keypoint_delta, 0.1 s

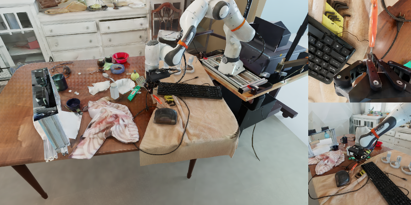R -14 832 1035, -3 100 -8, -85 -7 -52, 5. Camera 877, 1 67 74, 100 -1 0

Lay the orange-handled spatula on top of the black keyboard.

R507476497508496463516495469
